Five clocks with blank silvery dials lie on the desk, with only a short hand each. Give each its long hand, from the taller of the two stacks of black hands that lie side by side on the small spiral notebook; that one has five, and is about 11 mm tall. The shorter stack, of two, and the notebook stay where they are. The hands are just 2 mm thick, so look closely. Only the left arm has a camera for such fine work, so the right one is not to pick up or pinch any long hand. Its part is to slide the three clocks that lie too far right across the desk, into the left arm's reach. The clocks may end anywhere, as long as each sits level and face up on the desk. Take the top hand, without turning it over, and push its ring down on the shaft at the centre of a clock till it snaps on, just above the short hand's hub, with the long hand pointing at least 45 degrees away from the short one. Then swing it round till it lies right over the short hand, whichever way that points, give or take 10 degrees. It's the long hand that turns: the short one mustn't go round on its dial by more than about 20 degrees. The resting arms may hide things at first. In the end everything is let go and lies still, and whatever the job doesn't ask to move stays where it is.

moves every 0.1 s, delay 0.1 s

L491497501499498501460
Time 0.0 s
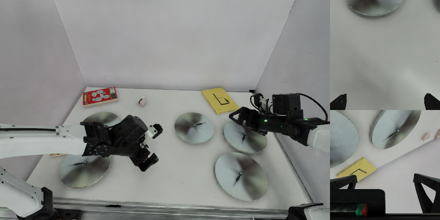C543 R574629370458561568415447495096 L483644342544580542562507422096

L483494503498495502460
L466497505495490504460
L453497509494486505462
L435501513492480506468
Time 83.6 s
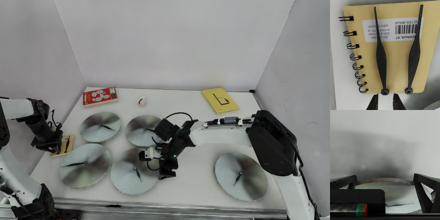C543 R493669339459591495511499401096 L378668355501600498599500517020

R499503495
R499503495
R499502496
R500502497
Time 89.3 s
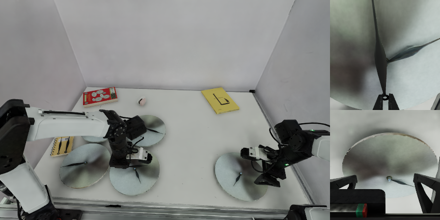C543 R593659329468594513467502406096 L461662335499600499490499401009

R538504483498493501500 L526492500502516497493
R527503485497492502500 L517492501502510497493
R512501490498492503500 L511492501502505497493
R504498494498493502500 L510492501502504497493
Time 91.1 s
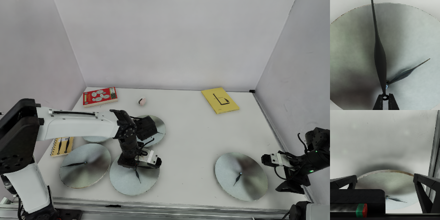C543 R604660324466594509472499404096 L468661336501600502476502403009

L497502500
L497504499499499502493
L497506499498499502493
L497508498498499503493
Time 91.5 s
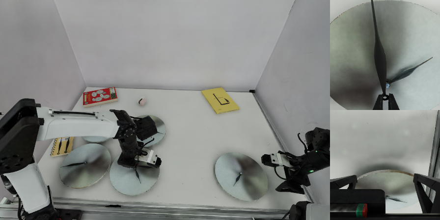C543 R604660324466594509472499404096 L467661337501600503476503403009

L497510497498499504493
L496511497497499504493
L496511498497499504493
L496510498497498504493
L496510497497499504493
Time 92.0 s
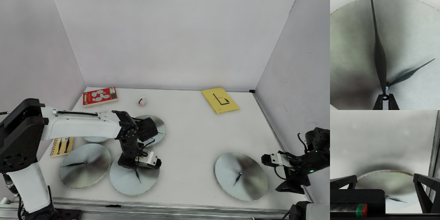C543 R604660324466594509472499404096 L467663336498600501476501403009

L496510497497499504493
L496510497497499504493
L497511497498499501493
L498512496498499499493
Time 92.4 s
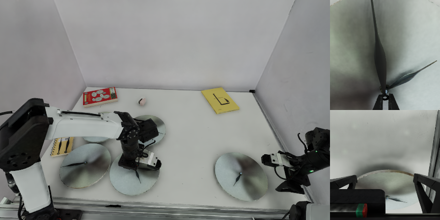C543 R604660324466594509472499404096 L467664336497600500476499403009

L495517494497499500493
L490522490495499503493
L487525488494499505493
L485526487493499506493
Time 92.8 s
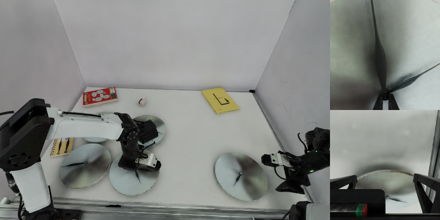C543 R604660325466594509472499404096 L466666336497600500476499403009

L486525488493499506493
L486525488493499506493
L495511494497499501493
L503499500500499497493
L502499499500499497493
L502500499499499497493
L502500499499499497493
L502500499499499497493
L502500499499499497493
L502500499499499497493
L502500499499499497493
hold
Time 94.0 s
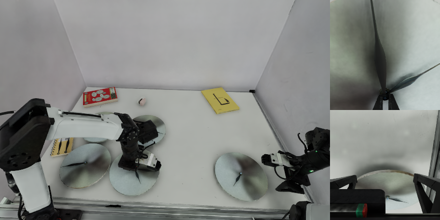C543 R605660325466594509472500404096 L467665336499600500476499403009

hold
L497500499
L497500500
L498500500
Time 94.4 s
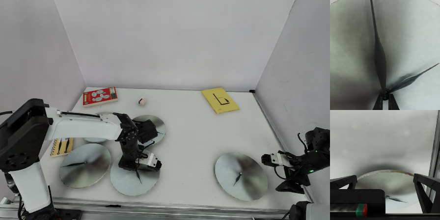C543 R605660325466594509472500404096 L467665335500600499476499403009

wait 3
L496505497499500502493
L493510495498500503493
L493509496498507502493
L493509496497514503493
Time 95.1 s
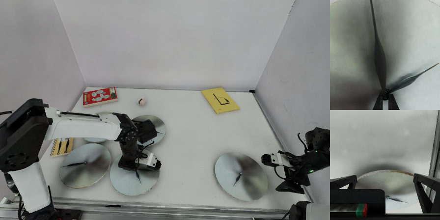C543 R605660325466594509472500404096 L467666335501600499476500403009

L493509496497527503493
L493509496497537503493
L494509496497547503493
L494509497497553503493
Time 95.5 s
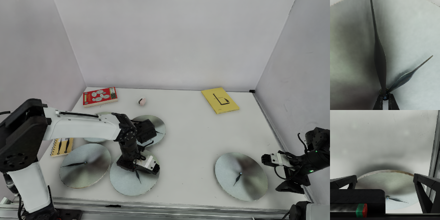C543 R605660325466594509472500404096 L467666336501600499452500412009

L494509497497555503493
L494509497497555503493
L495509497497548503493
L495509497497541503493
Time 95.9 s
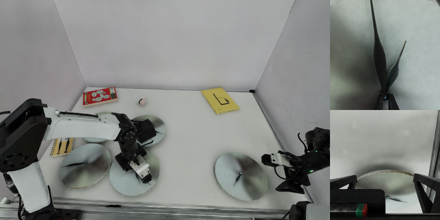C543 R605660325466594509472500404096 L467666336501600499417500445009

L496509497497528504493
L496509497497518504493
L498504499498510502493
L501499501499506501493
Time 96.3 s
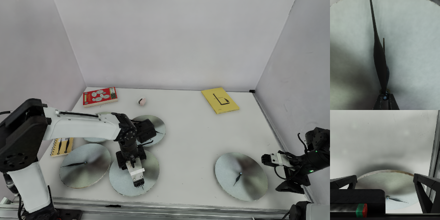C543 R605660325466594509472500404096 L467666336501600498407501463009

L501499501499504501493
hold
hold
hold
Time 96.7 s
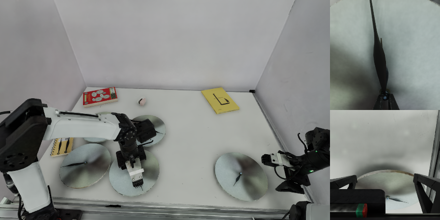C543 R605660325466594509472500404096 L467665336501600498406501465009

hold
hold
L500502500
L499503499
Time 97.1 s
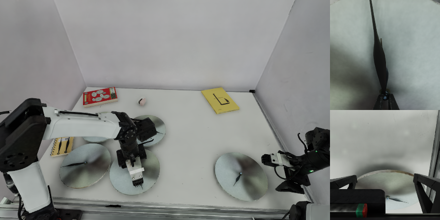C543 R605660325466594509472500404096 L468665337501600498406501467009

L499503499
hold
hold
hold
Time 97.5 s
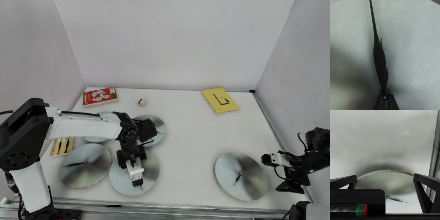C543 R605660325466594509472500404096 L467665336500600497406499467009

R499505500 L501499500501499500531
R499511500 L501498500501499500531
R498519499 L501495500501499500526
R496527497 L500491500
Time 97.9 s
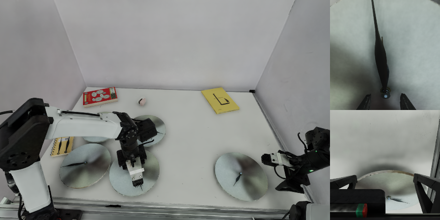C543 R605661326467594511472501404096 L468665337500600498406500467038

R493531495 L499485499
R492529497 L499479499
R492523500 L497468499
R493518500 L496458499501497500500
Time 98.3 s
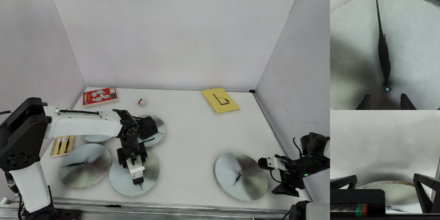C543 R604668325467594510471500404096 L468661337500600497406499467038

R492512499501499501500 L488462499501491499481
R491508498 L480470500500485500481
R488506496499499503500 L471484500500479501487
R486505496499499504500 L470494501499475501500
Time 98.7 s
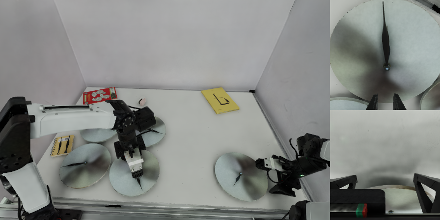C543 R603670327467594511472502404096 L466652339502600498409501459020

R485505496499499505500 L470500499499474501500
R484506495499499505500 L469503498499473501500
R483506495499499505500 L470503499499472501500
R483505495498499505500 L472503500500472500500
